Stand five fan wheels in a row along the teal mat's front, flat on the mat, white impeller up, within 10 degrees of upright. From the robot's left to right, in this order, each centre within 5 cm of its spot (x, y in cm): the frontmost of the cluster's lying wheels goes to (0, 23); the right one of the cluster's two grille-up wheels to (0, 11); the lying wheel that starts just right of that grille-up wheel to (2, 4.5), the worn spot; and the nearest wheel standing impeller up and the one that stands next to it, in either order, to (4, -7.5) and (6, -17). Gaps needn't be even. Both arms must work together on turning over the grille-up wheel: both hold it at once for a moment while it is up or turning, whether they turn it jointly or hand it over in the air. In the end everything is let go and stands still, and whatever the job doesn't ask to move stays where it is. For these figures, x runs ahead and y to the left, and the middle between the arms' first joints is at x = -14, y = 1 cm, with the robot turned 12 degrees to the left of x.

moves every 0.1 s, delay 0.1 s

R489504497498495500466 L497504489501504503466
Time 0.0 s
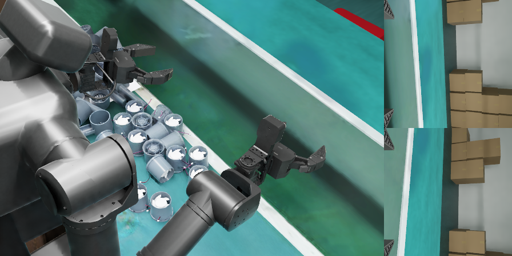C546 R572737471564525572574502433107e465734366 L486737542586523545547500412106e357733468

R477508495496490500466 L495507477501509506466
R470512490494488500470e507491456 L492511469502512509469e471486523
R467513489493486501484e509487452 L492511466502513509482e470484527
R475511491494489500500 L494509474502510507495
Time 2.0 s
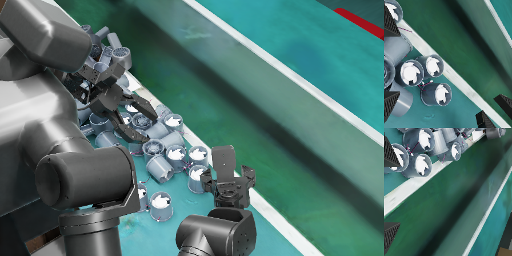C546 R519755454497555584599492510075e476713325 L474756488572568487472512405073e346719500

R468512491494487501500 L493509469502513508500
R473510493495489500500 L495507474501510506500
R473509493495489500500 L496505474502510506500
R468510491494486501500 L492509468502512508500
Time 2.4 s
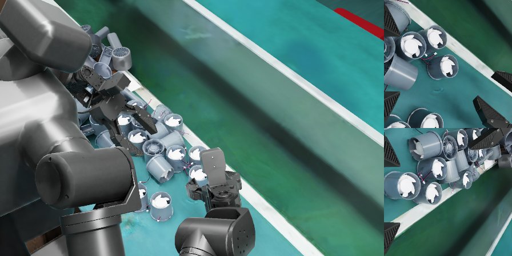C546 R506759450481562576596494529075e480708322 L471760475560576477455509411073e355719508

R473509493495489501500 L495506473502511506500
R475509493495489500500 L495507475501510506500
R472509493495488500500 L494508475502510507500
R474508493496489500500 L495507475501510506500e533501513
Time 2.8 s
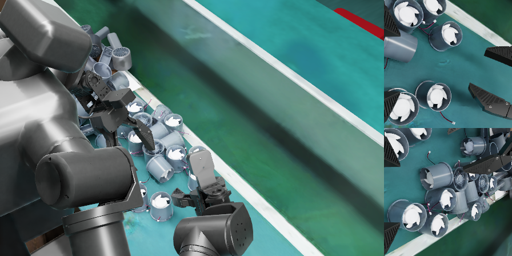C546 R497763447471566569591496542075e484705321 L469764466550582471443506418073e364720513

R485504496498494500500 L498503485501506503500e521498510
R488503497498495500500 L499503491502504503500
R487504497498494500500 L498504488501505504500
R487504497498494500500 L498503486500506503500
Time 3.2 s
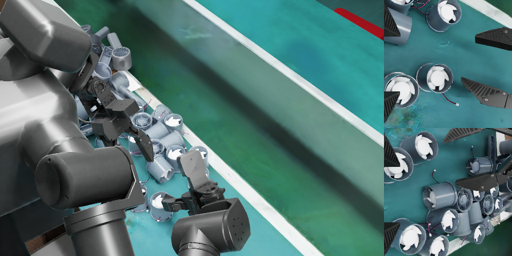C546 R491764445465568564586498550075e487703321 L468765460543585468436503423073e372720517

R489503497498496500500 L498503490500504502500
R491503497498497500500 L498503492500503502500
R491503498498496500500 L498503492500503502500
R492503498498496500500 L499502492501503502500
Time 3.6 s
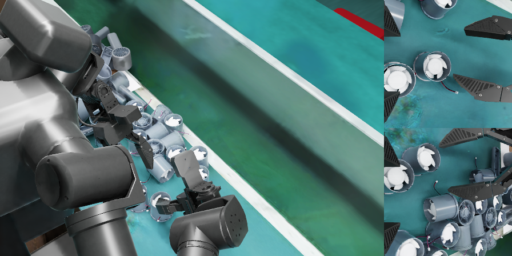C546 R487765444462570560584499555075e488703322 L467766457539586466433501426073e377721517

R493502498499497500500 L499502492501503502500
R493502498499497500500 L499502493500503502500
R495501499 L499502496e507497505
Le504497504
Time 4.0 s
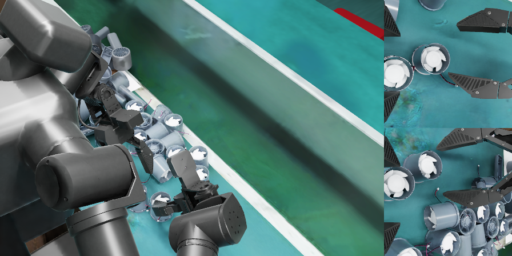C546 R485766444459571558582500558075e489702322 L466767453535587465430499429073e380721518

L503499502
L501500502
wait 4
R491506499 L497506495
R483510498 L493513490
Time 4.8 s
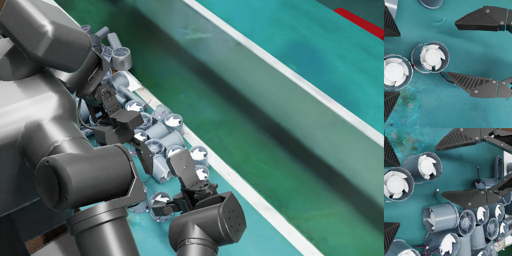C546 R485767443460571557581499558075e489703322 L467767454536587466430501428073e381721518

R484508498 L492511490
R491510502 L496511494
R496513505 L501511497
R496514506 L499513497
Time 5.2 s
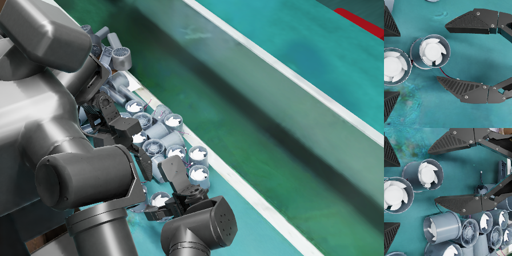C546 R480771443459571557581500558075e487704322 L466772451536587465430500429073e380721517

R497511505 L499510497
R498508505 L499508497e502496504
R499507504 L499507497e502496505
R499506504 L501506501
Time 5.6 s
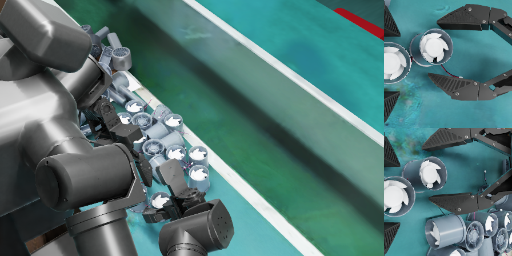C546 R479776445459571557581500558075e486707324 L466775450535587465430500429073e380721518

R498507503 L500506499
R498507504 L501506498
R499505503 L500505499
R500501502 L500502499
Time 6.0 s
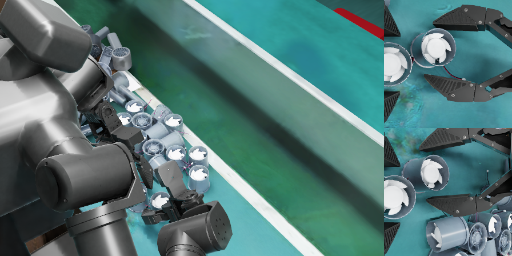C546 R478778445459571557581500558075e486708325 L466777450535587465430500429073e380721518

hold
hold
hold
R501500501500501500466 L500500499500500500466
R501500501500501500466 L500500500500500500466
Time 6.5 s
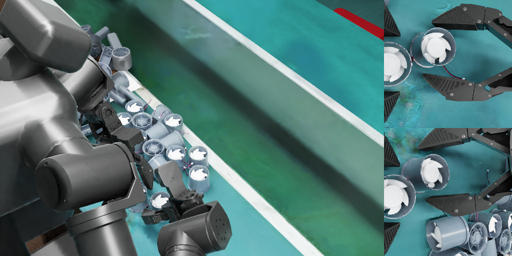C546 R478778446459571557581500558068e486708325 L466778450535587465430500429067e380721518

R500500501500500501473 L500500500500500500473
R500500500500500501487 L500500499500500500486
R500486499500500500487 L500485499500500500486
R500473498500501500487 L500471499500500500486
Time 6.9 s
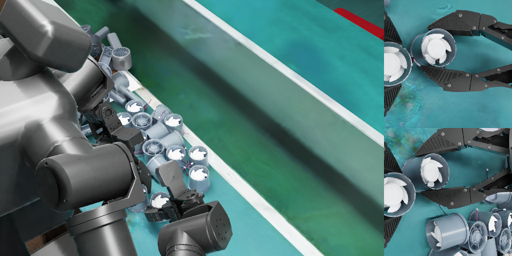C546 R478776446459571557582501558054e486707324 L465777450534588466430499428054e382720518

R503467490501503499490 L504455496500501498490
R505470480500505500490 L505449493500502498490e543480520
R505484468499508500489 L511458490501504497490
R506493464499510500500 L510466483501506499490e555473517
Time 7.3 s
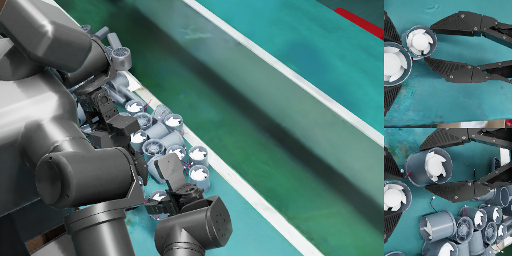C546 R481764440464570562586499551042e484699318 L465763446533587464428499431054e390718521

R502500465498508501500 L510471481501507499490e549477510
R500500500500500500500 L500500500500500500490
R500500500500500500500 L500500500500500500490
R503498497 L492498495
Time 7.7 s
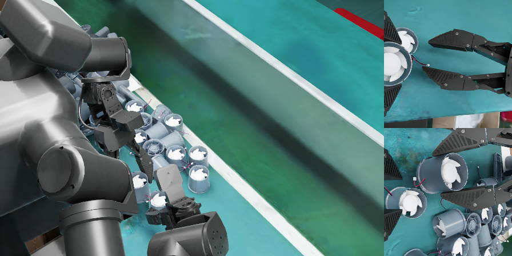C546 R481763435467570563588499547040e479693311 L465759443531588463425498434054e401713525

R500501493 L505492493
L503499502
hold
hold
